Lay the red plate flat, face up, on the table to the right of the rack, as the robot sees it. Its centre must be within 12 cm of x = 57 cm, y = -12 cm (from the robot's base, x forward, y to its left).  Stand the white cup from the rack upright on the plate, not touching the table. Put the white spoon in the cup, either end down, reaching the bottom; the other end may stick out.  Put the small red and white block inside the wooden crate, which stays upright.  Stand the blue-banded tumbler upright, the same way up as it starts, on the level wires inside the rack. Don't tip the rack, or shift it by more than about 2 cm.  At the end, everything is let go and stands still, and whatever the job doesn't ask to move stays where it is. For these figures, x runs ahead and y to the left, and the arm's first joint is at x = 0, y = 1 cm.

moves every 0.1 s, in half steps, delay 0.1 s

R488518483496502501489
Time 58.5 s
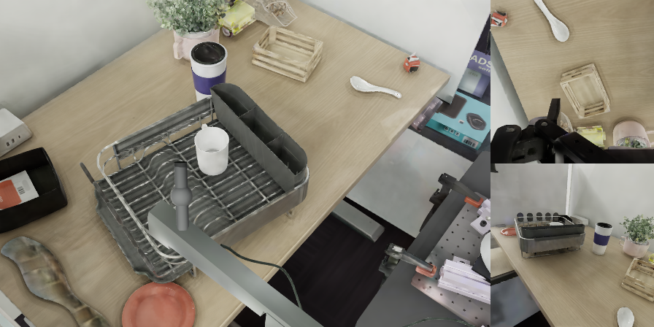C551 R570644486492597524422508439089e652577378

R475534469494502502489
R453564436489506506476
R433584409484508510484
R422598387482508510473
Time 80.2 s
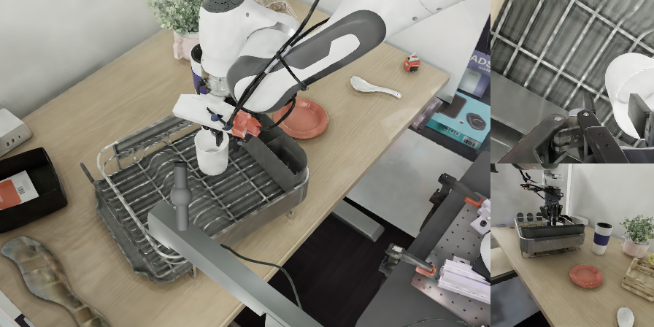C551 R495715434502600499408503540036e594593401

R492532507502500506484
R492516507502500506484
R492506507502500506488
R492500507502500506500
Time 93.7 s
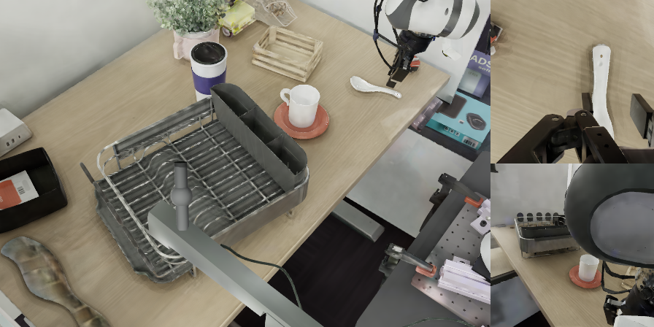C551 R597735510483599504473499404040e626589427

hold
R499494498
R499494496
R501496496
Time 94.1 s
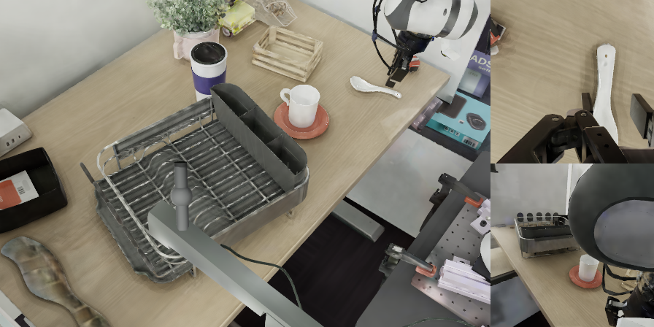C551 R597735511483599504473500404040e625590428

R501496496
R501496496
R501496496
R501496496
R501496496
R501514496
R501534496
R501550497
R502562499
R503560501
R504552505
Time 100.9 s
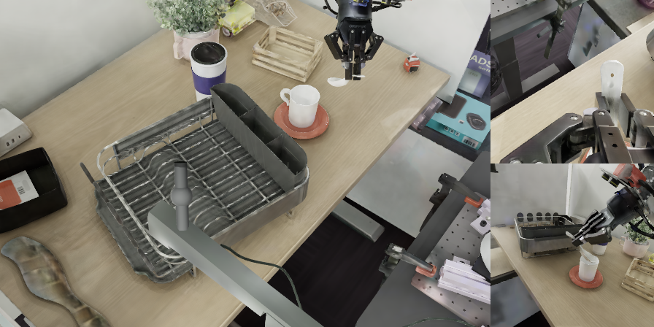C551 R558696470501567426402485485016e610597430

R408472516466506467490
R421480523471502472490
R437482526479500475490
R449482524482500479490
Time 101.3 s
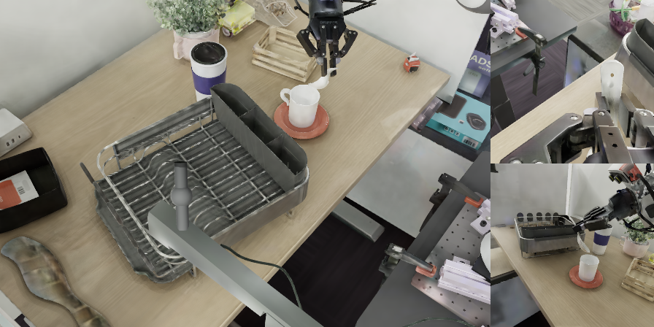C551 R546694469506553416401492488016e603610438

R459480522487500481490
R468478519490500484490
R479484520495500485490
R487488517497500486490
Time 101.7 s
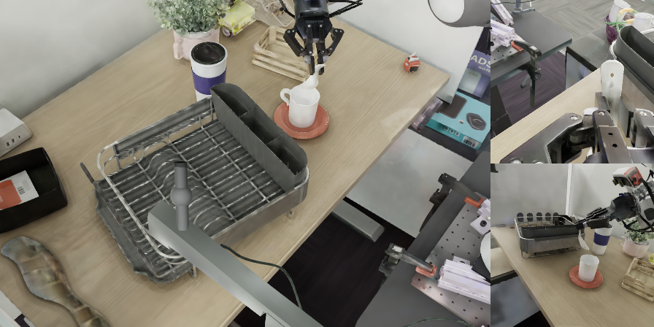C551 R541693470508548413401495488016e599619443

R491494516500502487490
R494496513500502487490
R494510513500502487490
R494522515500502487490
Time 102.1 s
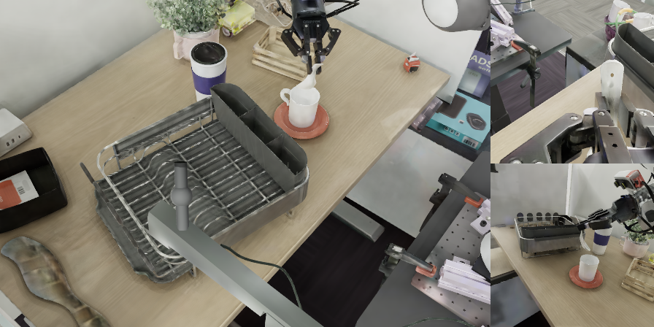C551 R540695471508547412401495489016e598622445

R493538517501500489490
R492550520501500489490
R491558524501500491490
R490562527503500490490
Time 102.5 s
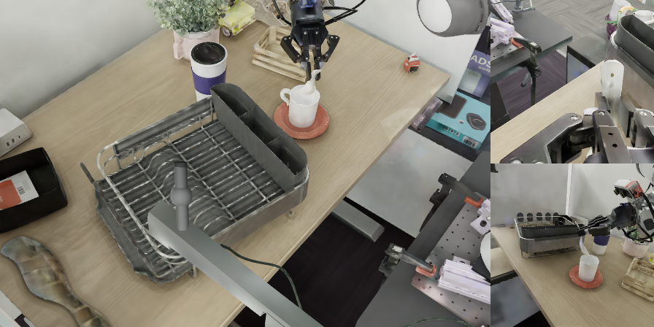C551 R541701472508545411401497489016e598627447

R489564529506500492490
R491564529506500494490
R492560526506500494490
R494556525506498494490
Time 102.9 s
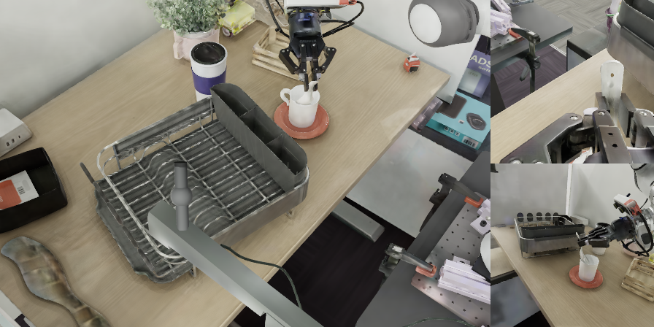C551 R540711474508545411401497490016e597634449

R493548523506498494490
R494544521506498494490
R494536521508498493490
R496530520508498493490
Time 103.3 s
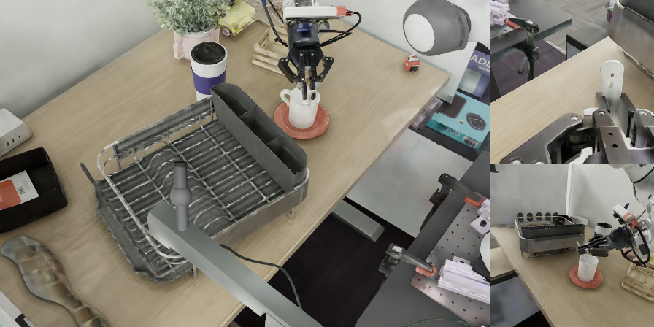C551 R540718475508544411401497490016e596639451

R496518518509496495490
R495510516509496495490
R497504516508496493490
R496502514508498493490
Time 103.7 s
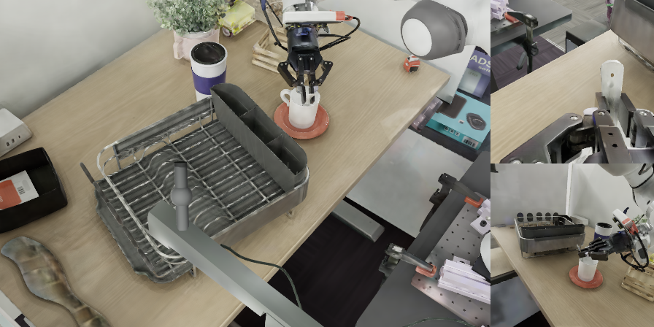C551 R540720475507544411401497490016e596642451

R498502513508498493490
R498502513506498494490
R500502513506498492490
R499502509504498492490
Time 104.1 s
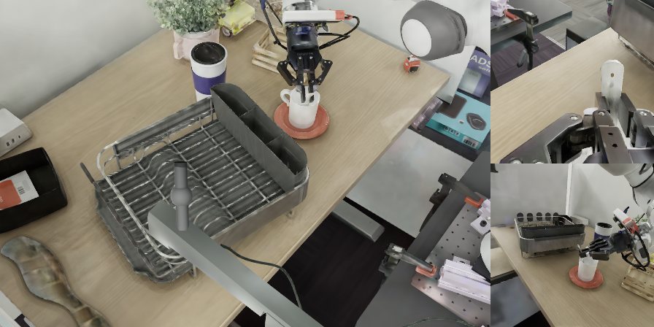C551 R540721477508546412401497490016e596642452

R499500503502498493490
hold
R503496495
R504496494
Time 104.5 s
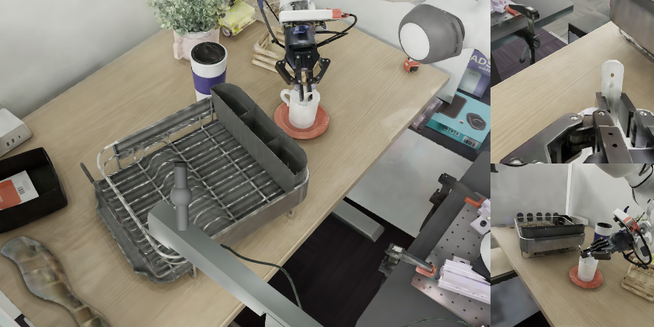C551 R539721478509547412401500489016e596644452

R505496496
R503496497
R501496497
hold
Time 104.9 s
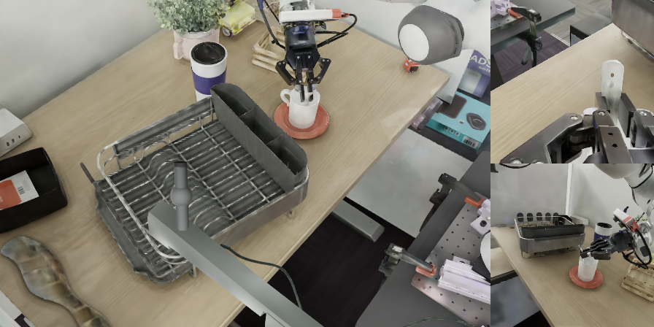C551 R540721477510547412401500489016e596645452

hold
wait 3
R502498499500500500525
R502498499500500500525
R502498499500500500524
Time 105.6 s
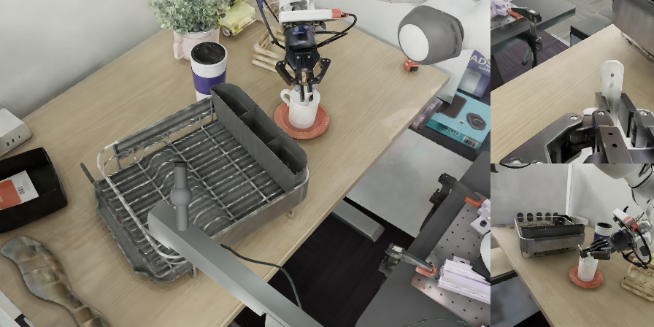C551 R540721477510547412401500489025e595645452

R500498500500500500515
R500498500500500500506
hold
hold
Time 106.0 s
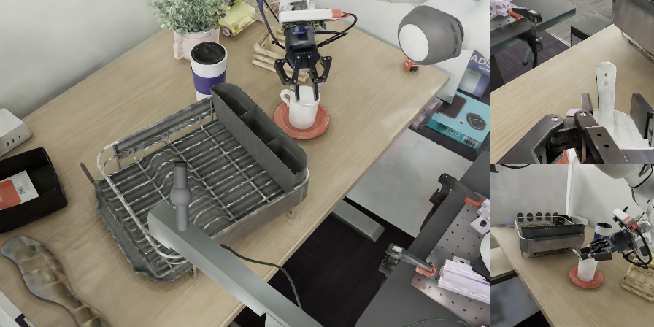C551 R540721477510547412401501488040e596644452

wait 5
R500474500
R500448500
R503402501506504500511
R507366502511508496511
R527362516524522490523
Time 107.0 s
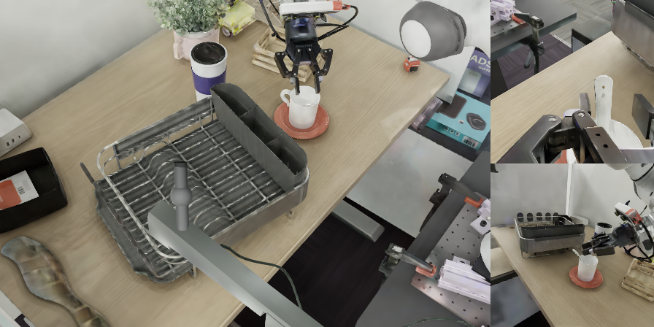C551 R540711478510549413401501489051e597637450

R547372526533534485515
R569420548540548480517
R584466560543558477508
R593506568543562477500
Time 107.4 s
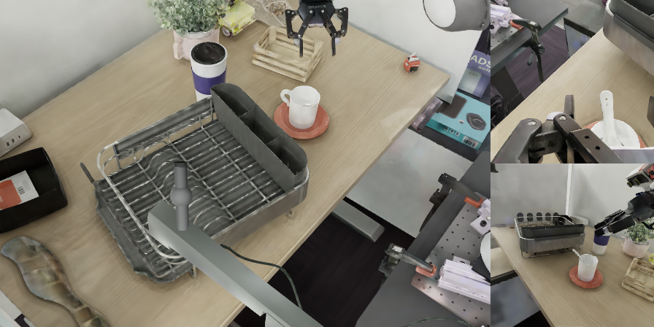C551 R546693488500564423401510508070e602618445

R596532571542564475500
R594546572540564476500
R592550572542566475500
R595550575542564475500
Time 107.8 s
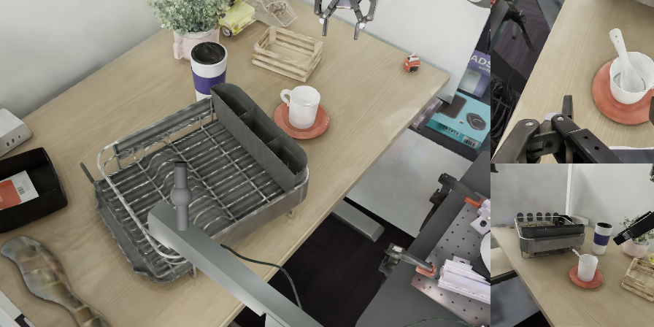C551 R560697503486579441411516543070e609605438

R598550577544564474500
R609550577543562473500
R616552579545562472500
R628556573543556473500
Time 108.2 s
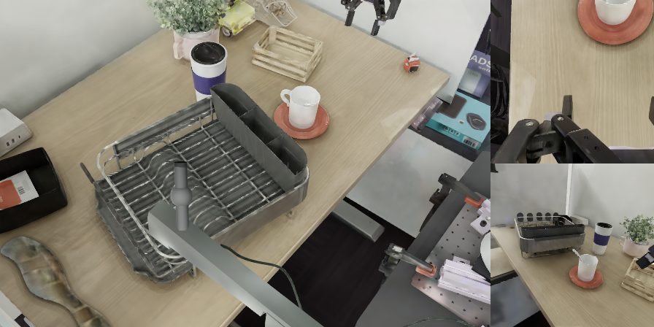C551 R576703519482592466432513572070e614598433

R635558568541552471500
R644562557535542473500
R648562549531534473500
R637564538528526476500
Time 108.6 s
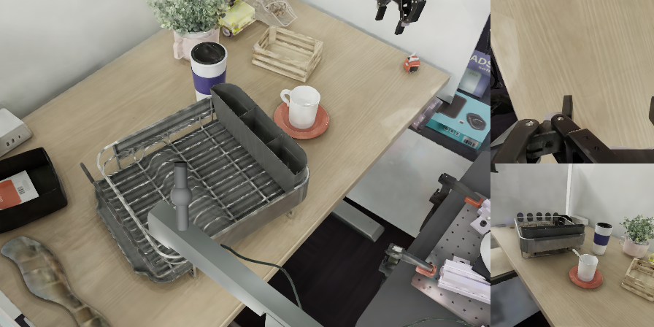C551 R598711531489599487453506588070e616595431

R623564532524522477500
R590568522518516483500
R565574516514510487500
R540574512509506490500
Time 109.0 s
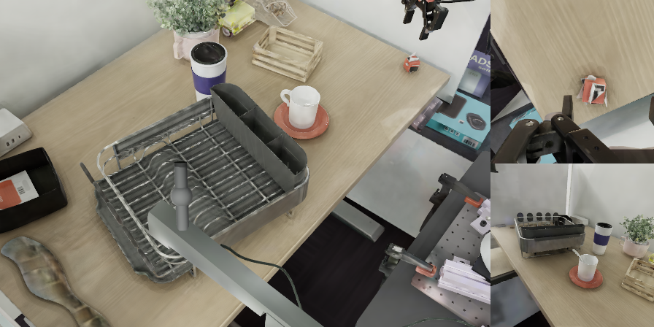C551 R614718535497600497462502593070e617595432

R524572509508502491500
R513562506504502494500
R504554507
R500540506
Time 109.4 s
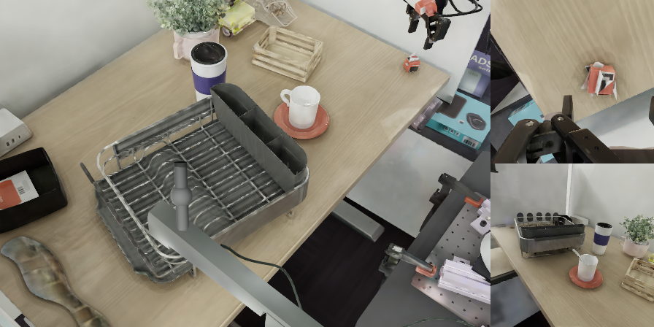C551 R618725535501600498463502593070e615597434

R496530508
R496522508
R496518508
R496518508
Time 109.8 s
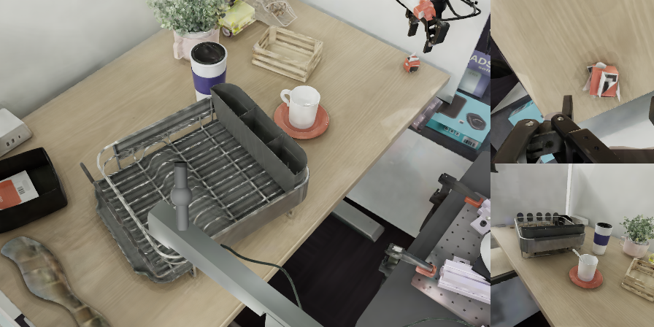C551 R618726535502600498463502593070e615599435

R496518508
R497518505
R499514503
R500510500
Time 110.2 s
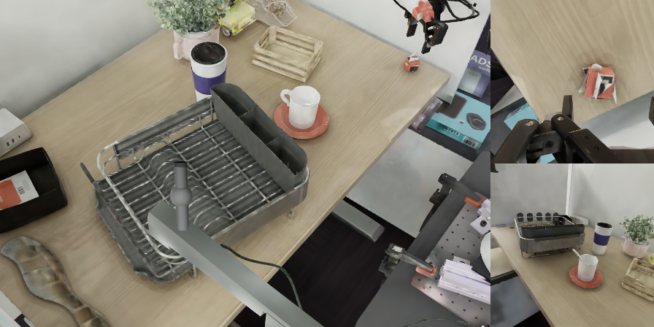C551 R617728536501600500464501593070e615599435

hold
hold
R499496498
R499496498
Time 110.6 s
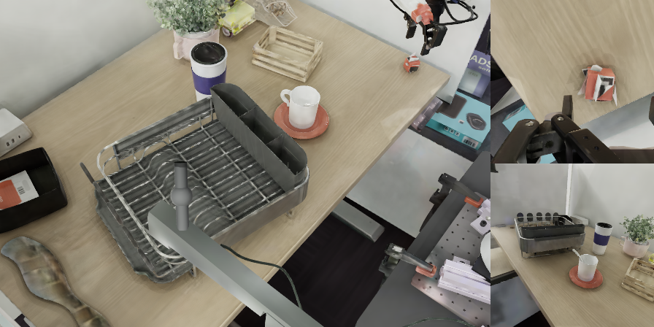C551 R617729536501600500464500593070e614600436

R499496498
R499496498
R499496498
R499496498
R499496498
R499496498
R499522496
R499548496
R498572494
R501590497
R505586503
R506574506
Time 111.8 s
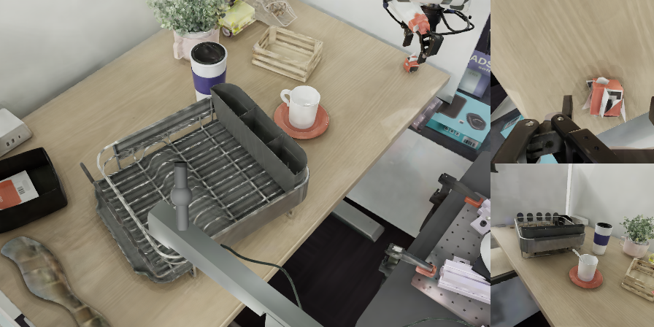C551 R616738534500600500464500593070e614602438

R505550509501498497485
R504528511502498499485
R500514513500498500489
R500508513
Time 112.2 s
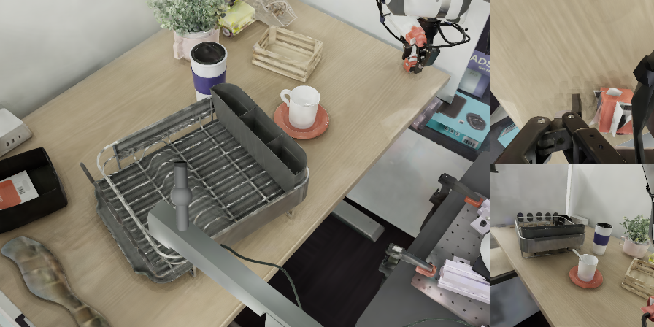C551 R617743534501600500464500593054e612605441

R500508513
R500508513
R501508510
R500508506
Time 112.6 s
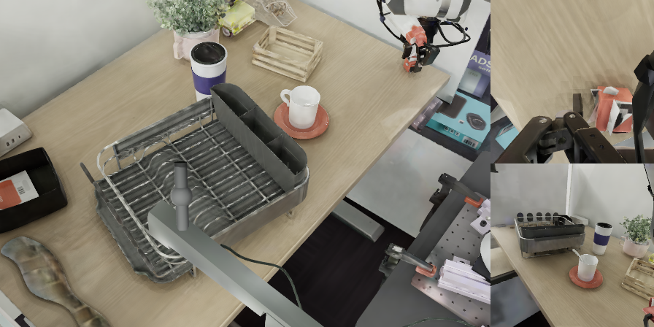C551 R617743535500600500464500593055e612606441

R499508503
R498504501
hold
R499498498498500501460
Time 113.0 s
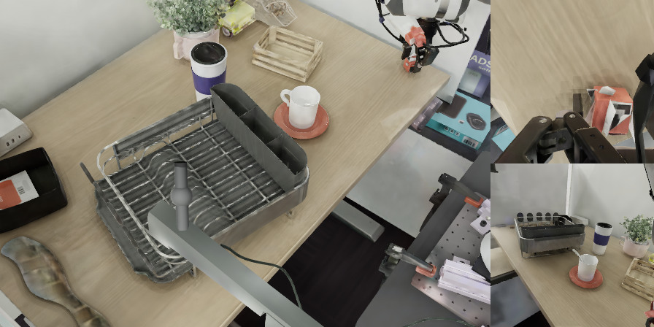C551 R617745536501600500463500593055e612607442

R501496496498500501460
R501496496498500501460
R501496496500500500460
R501496496500500500468
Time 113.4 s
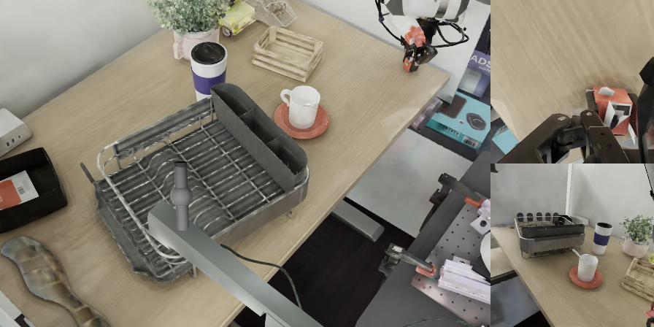C551 R617745536501600500463500593029e612607442

R501496496500500500471
R501496496500500500471
R501496496500500500471
R501496496
R501496496
R501496496
R501496496
R501496496
R501498496
R501498496
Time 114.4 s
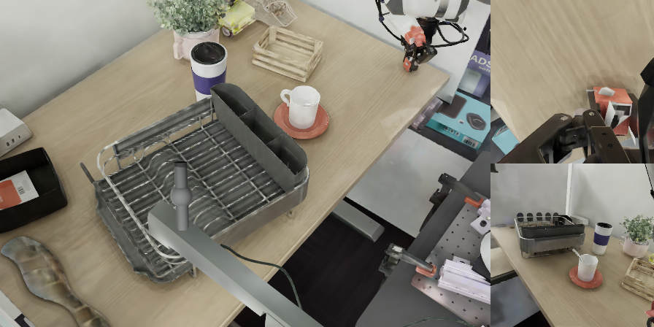C551 R617744536500600500463500593029e612607442

hold
hold
hold
hold
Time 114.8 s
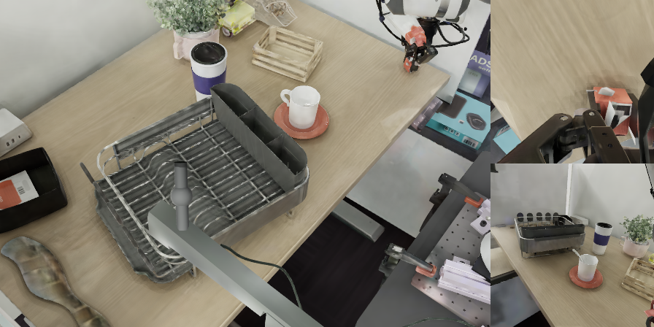C551 R617744535500600500463500593029e612606441

hold
R498474501
R498446501
R458422506
R418406507498498501490
R373408511
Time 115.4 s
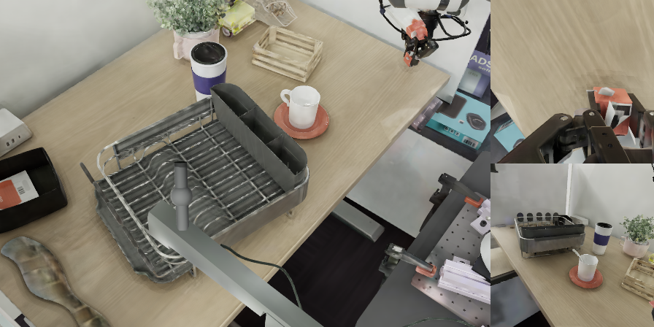C551 R613736536499600500462500592029e612603439

R346420519498498501490
R337430524
R337440530499500498490
R340442533
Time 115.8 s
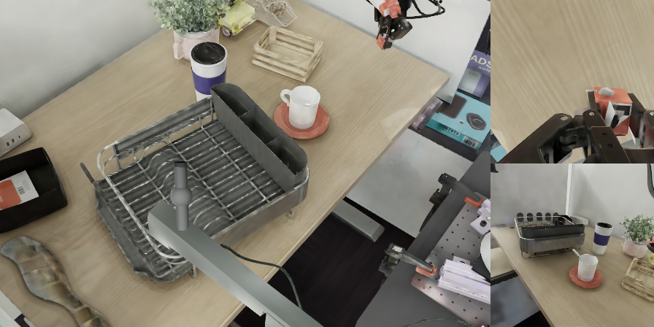C551 R588723536496600499459499591029e608600433

R342442539501502496490
R341458541502502493490
R335476543502502493490
R337522536503502490490
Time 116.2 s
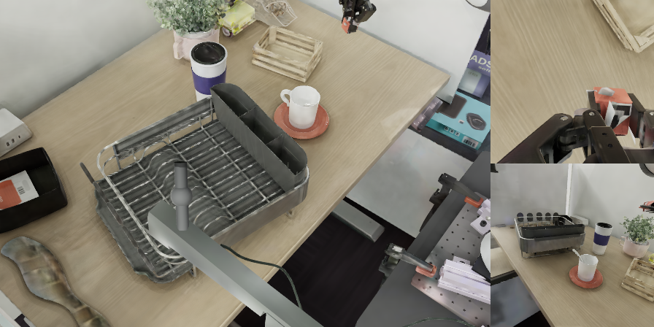C551 R563711537494600498458499591029e603604432

R340560533502500489490
R362588528504500486490
R379600529504502486490
R411604530502502489490
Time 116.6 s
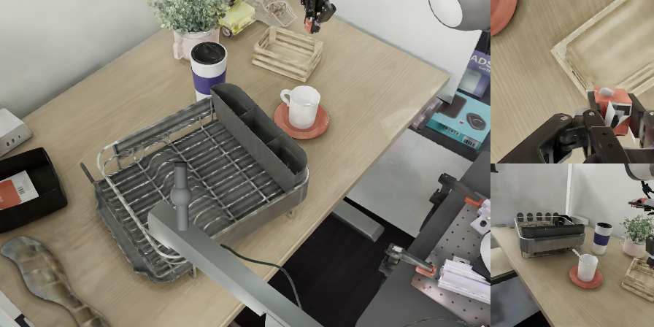C551 R541718537496600499456500590029e595613435

R434600531503504490490
R462592530502504493490
R478584529503504495490
R486574526503504497490
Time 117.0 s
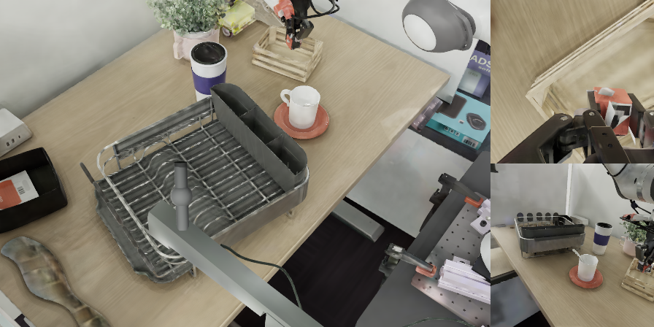C551 R534730538500600499455501589029e589624438

R489566525502506499490
R487558525504506501490
R487554525505506503490
R486548526506506504490
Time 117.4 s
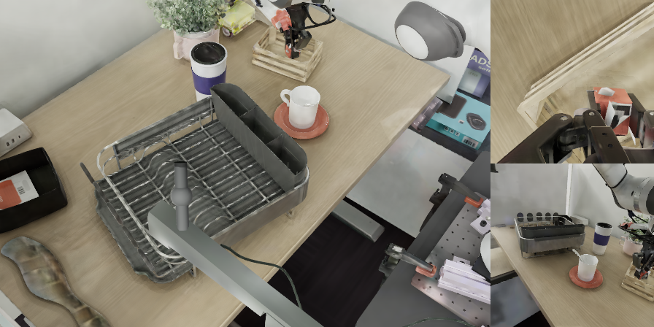C551 R535737538502600498455503589029e588629440

R485546524506506504490
R483536525506506504490
R483528525504506505490
R483522525504506505490
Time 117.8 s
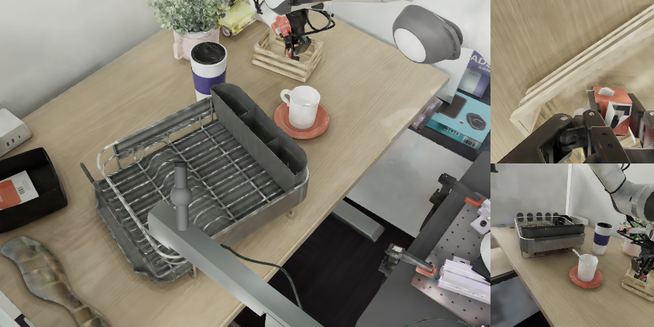C551 R535740538502600498455503589029e588631441

R485520524504506505490
R484520522504506505490
R486522520504506505490
R487520519503506503527
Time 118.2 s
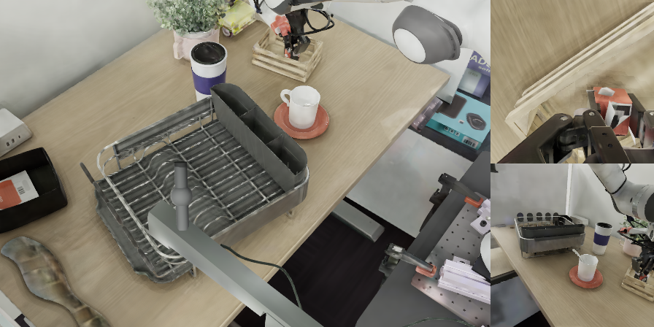C551 R534741539501600498456502590029e588632441

R492516513503504501527
R495508510503502501527
R496502506502500499519
R498496501502500499510
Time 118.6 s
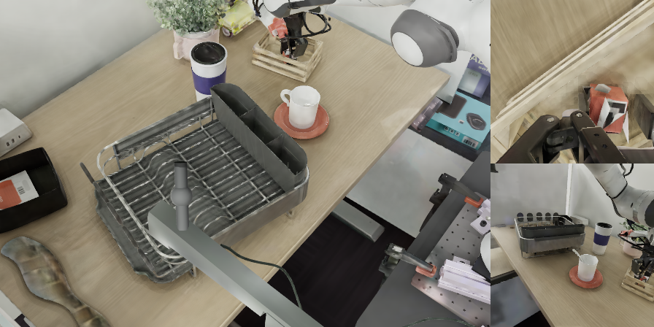C551 R533743541500600500457500590055e588635443

R501494497
R503496497
R504496494
R504496494
R504496494
R504496494
R504496494
R504496494
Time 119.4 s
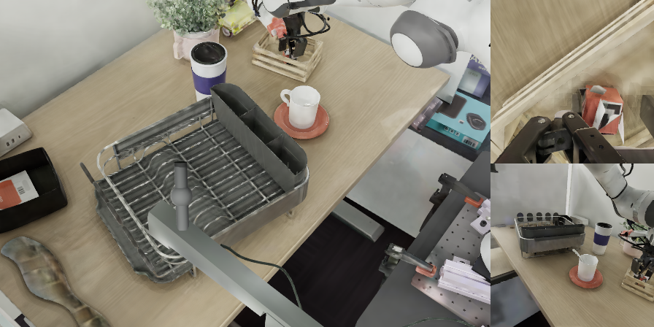C551 R533743541500600500457500590056e588635443

R504496494
R504498494
R503498497
R503498497
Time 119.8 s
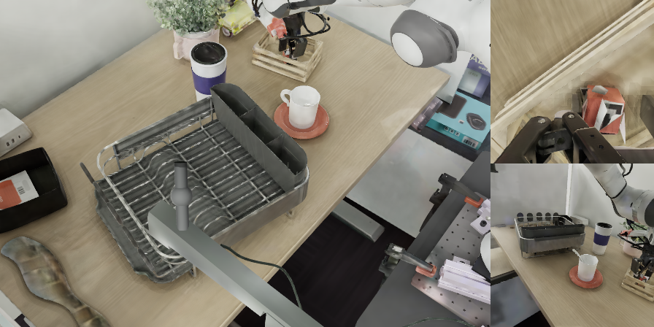C551 R533743541500600500457500590056e588634442

hold
hold
hold
hold
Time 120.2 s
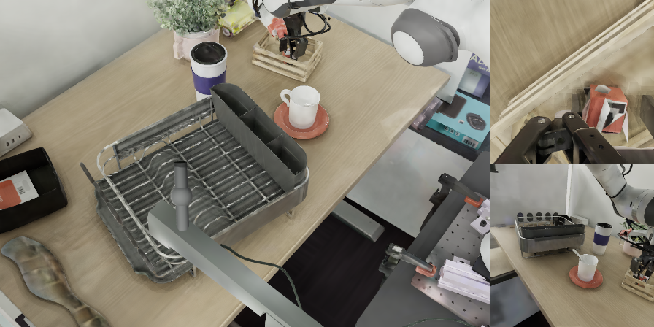C551 R533743540500600500457500590056e588633442

hold
R501472502
R501444502
R504420505500488500494
R511404501497476499494
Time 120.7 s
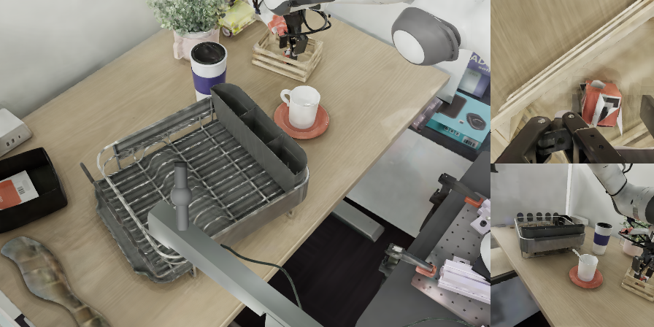C551 R533738542500600502457498590054e588631442

R510430492495452497490
R508460487494432496494
R491474473492420496494
R473474465490414497500
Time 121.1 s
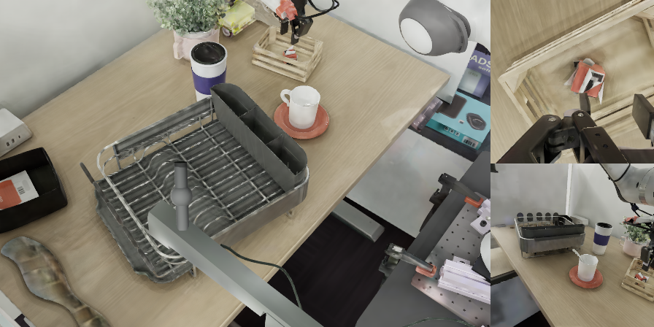C551 R533728543501600504435498576043e590626440

R455460456490410497500
R447442455490410497500
R442428454490408497500
R438420455490408497500
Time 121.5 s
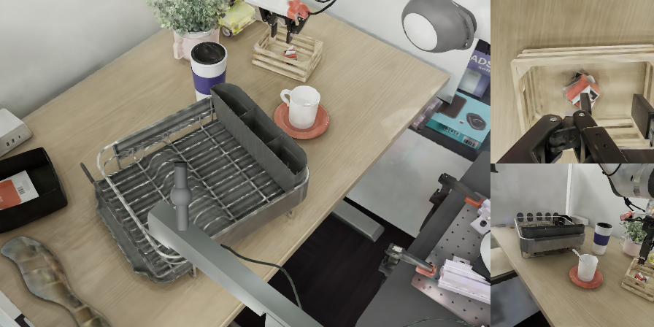C551 R525722536502600503409500541042e590624438

R436418454490408497500
R434418455492410496500
R431420454493410498500
R429422452493410498500
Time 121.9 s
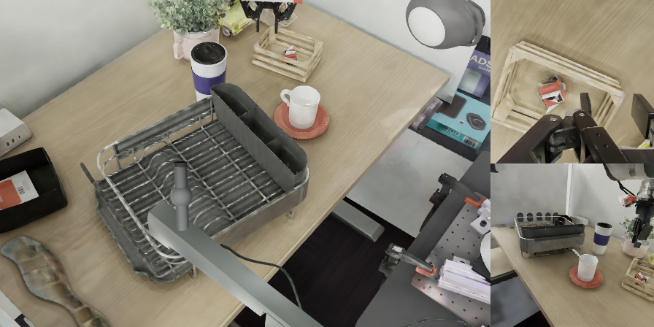C551 R515710529502600503400502498042e589621436

R422422444493410498500
R418420439492410501500
R410428429491420505500
R408436423490430508500
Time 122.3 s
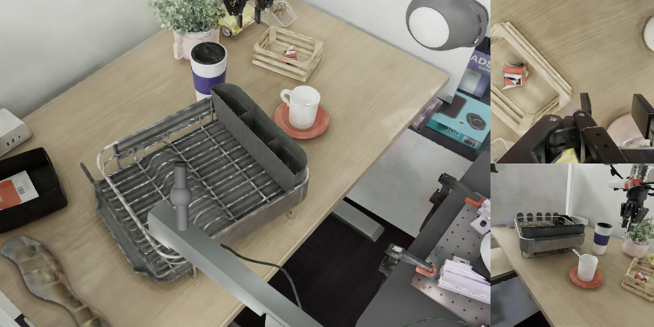C551 R502698518500600501410500456042e587621434

R422468432490446508500
R434498442492460507500
R457528466494474506500
R475546483493482504500
